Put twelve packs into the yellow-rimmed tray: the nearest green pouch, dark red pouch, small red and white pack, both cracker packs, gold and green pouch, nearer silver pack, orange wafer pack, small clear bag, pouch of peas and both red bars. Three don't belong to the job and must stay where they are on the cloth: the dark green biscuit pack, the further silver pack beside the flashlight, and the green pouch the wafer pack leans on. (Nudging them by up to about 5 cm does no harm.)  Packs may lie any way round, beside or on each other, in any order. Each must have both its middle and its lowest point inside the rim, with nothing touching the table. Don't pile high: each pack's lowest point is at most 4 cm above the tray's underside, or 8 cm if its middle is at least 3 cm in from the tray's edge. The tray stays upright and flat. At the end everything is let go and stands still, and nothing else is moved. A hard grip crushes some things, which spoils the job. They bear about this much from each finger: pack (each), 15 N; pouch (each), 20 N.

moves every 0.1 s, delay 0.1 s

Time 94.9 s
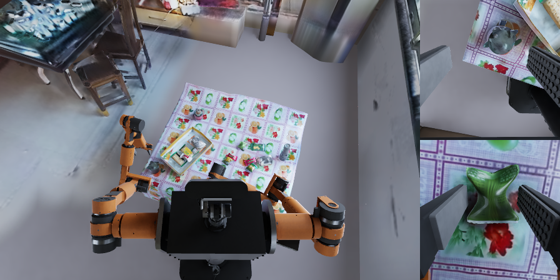C561 R495852365507595530598499479049e563788326 L391805393499600498600501501072e387778342

R500504499500500500495
R500501500500500500495
R500500500500500500495
R500500500500500500495
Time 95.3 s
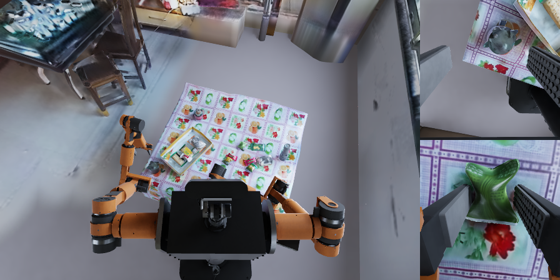C561 R495853366507595530598500479040e563789324 L391805393499600498600501501072e387778342

R500500500500500500495
R500500500500500500495
R500500500500500500495
R500500500500500500495
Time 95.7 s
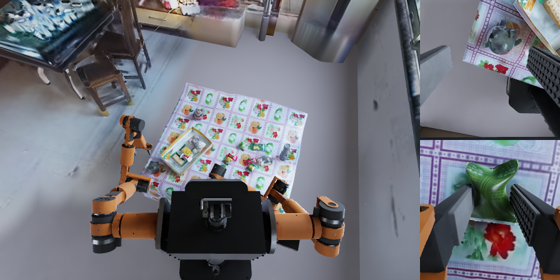C561 R495853366507595530598500479035e563789324 L391805393499600498600501501072e387778342

R500500500500500500495
hold
R500500500500500500508
hold
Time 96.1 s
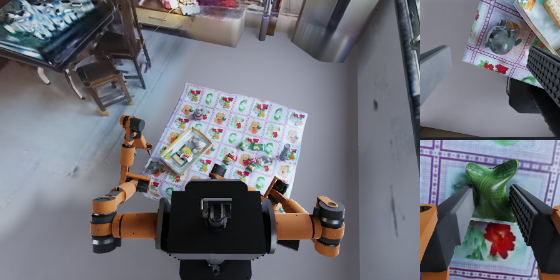C561 R495853366507595530598500479034e563789324 L391805393499600498600501501072e387778342

hold
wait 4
R500494500
R500488500
R500490500e495502492
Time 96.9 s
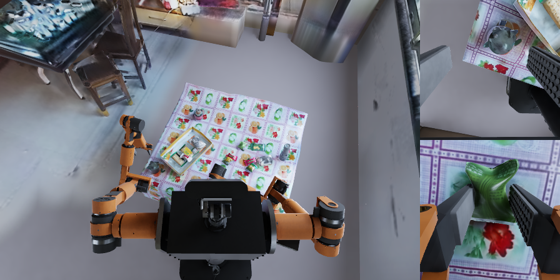C561 R495850366507595530598500479034e562789323 L391805393499600498600501501072e387778342

R500490500e494503491
R500488499
R500486500
R499486500
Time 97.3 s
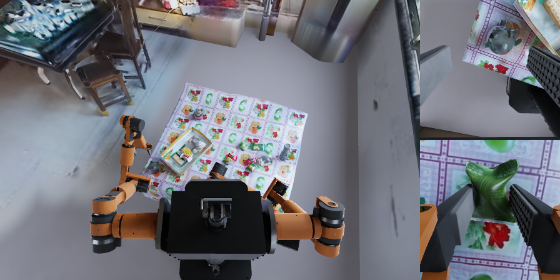C561 R495846365507595530598499479034e561789323 L391805393499600498600501501072e387778342

R499491500
R500490501
R500487500
R500490500e496499499
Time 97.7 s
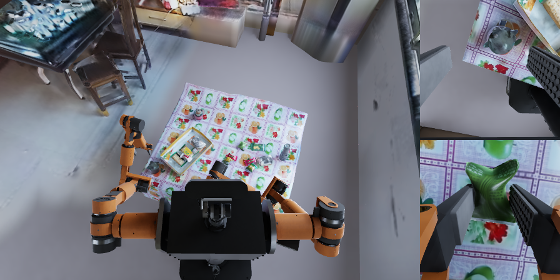C561 R495841365507595530598499479034e560788324 L391805393499600498600501501072e387778342

R500496500
hold
hold
hold
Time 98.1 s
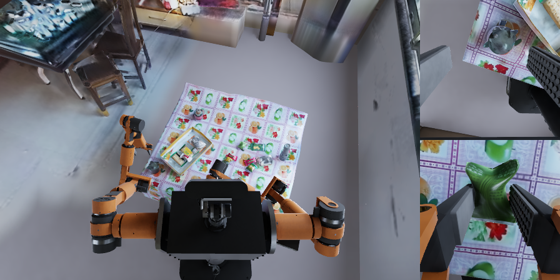C561 R495840366507595530598500479034e559788324 L391805393499600498600501501072e387778342

R498500502500499500500e499499501
R493501506499495500500e498497504
R487502512499490500500e498495509
R481502519500486501500e497492512
R477502524500483501500e497490515
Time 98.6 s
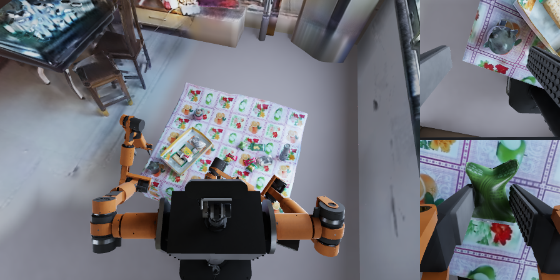C561 R490841370502595530600500493034e558786327 L391805393499600498600501501072e387778342

R473502528500481501500e495487518
R469500531501479502500e495485520
R468497534502478503500e495484520
R468495536502478503500e495482520
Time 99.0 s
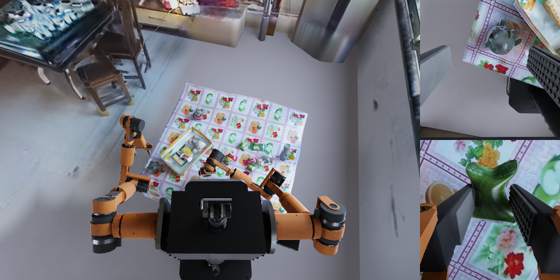C561 R477841383490595529597502526034e556780335 L391805393499600498600501501072e387778342

R468493538503479503500e494481520
R469490539505479504500e494481520
R472487539506481504500e496482518
R475485538507484504500e495482517
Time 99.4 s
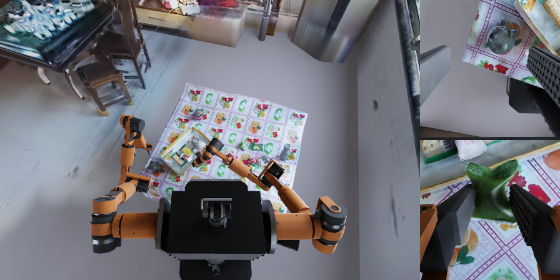C561 R465838399476592530583503555034e554773342 L391805393499600498600501501072e387778342

R477484536507486504500e496483515
R482485533506488503500e496484513
R486486527506491502500e496487510
R490489520505494502500e498491507
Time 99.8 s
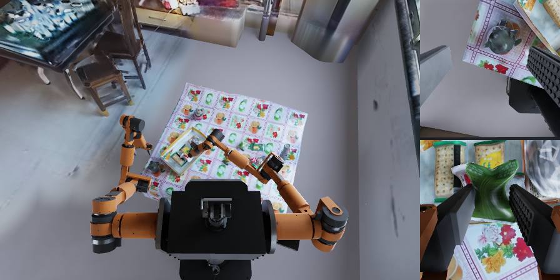C561 R456831413466588533572501570034e552766348 L391805393499600498600501501072e387778342

R495494512503496501500e499495504
R499498505e500498501
hold
hold
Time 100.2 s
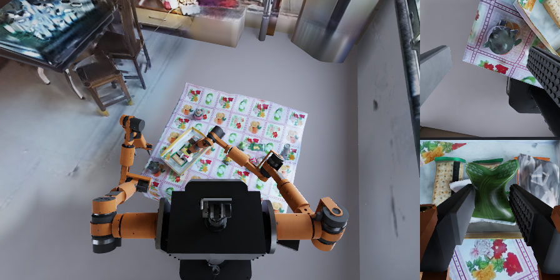C561 R455830416464587534569500572034e551765349 L391805393499600498600501501072e387778342

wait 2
R499506500
R499512499
R499514499499500501500
R499512499e495508490
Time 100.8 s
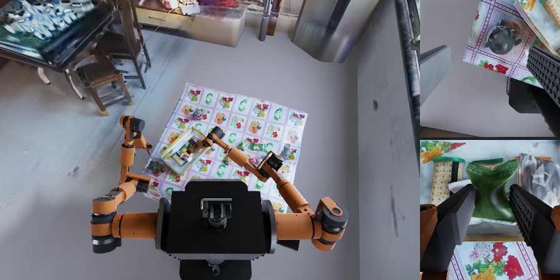C561 R455833416464587534569500572034e551766348 L391805393499600498600501501072e387778342

R500512500e493508489
R499514499
R500515499
R500512499
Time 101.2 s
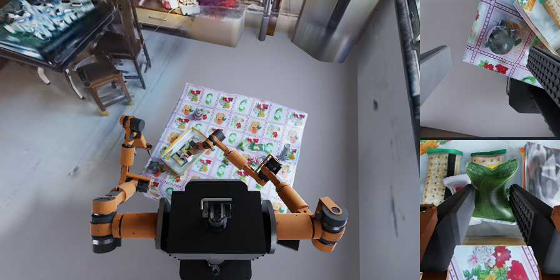C561 R455838416463587534569501572034e549768345 L391805393499600498600501501072e387778342

R500509500
R499507500
R500504500500500500518
R500502500500500500518
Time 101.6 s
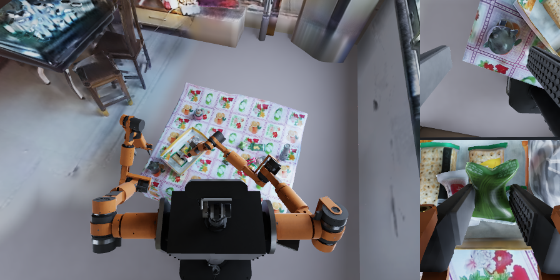C561 R455841416463587534569501572043e549768344 L391805393499600498600501501072e387778342

R500501500500500500514
hold
hold
hold
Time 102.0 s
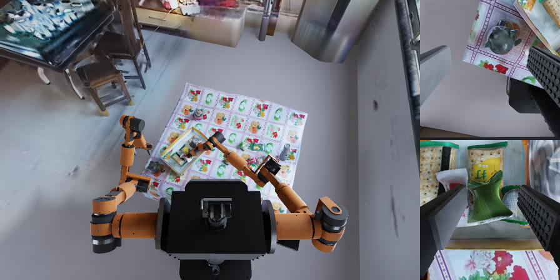C561 R455842416464587534569501572051e549768344 L391805393499600498600501501072e387778342

hold
R500494500
R500488500
R500489500
R500489500
R500487500
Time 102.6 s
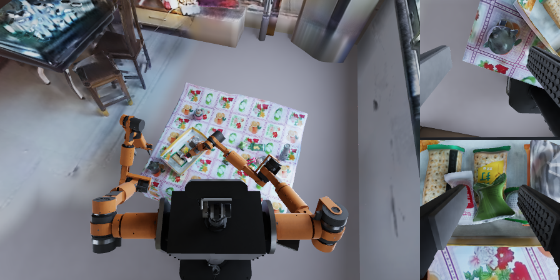C561 R454837415463587533568501573051e549768345 L391805393499600498600501501072e387778342

R500486501
R500486501e498499499
R500490500e497501497
R500489501
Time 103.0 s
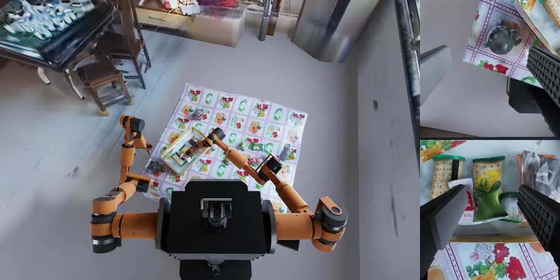C561 R455832416463587534569501572051e549767345 L391805393499600498600501501072e387778342

R500488500
R500490500
R500496500
hold
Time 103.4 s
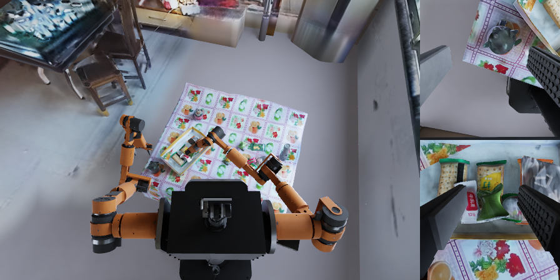C561 R454829415463587533568501573051e549767345 L391805393499600498600501501072e387778342

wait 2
R501500500500501500500e500500500
R505502500498504500500e501500500
R510504499497507500500e503501501
R515506498496510499500e505502501
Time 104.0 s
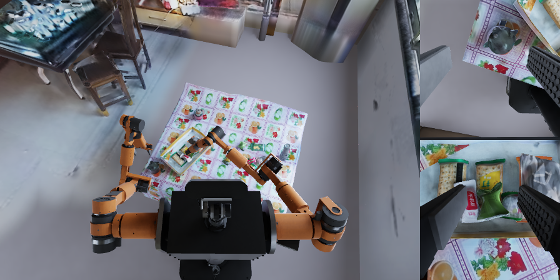C561 R457830415466588533574503567051e550767346 L391805393499600498600501501072e387778342

R521509497494513499500e506502502
R525510496493515499500e508502502
R528511496493518498500e509502502
R531511495494520498500e509502503
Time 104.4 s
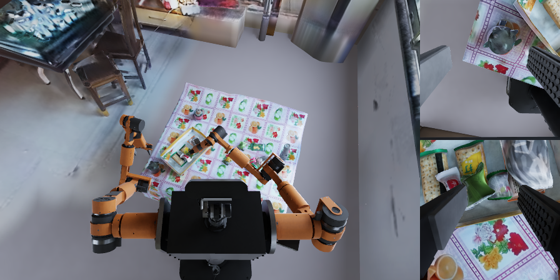C561 R467834413475592532589508546051e553768347 L391805393499600498600501501072e387778342

R534510495494521498500e511503502
R537511495494523497500e511503502
R537510494495524497500e511503502
R538509494496524497500e512503502
